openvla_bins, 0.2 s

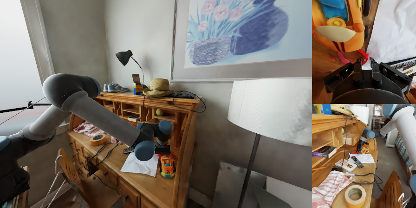R 25 354 647, -10 81 58, -99 -9 -4, 28. Camera 509, 0 -98 -21

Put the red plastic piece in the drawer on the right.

128 128 128 128 128 128 0
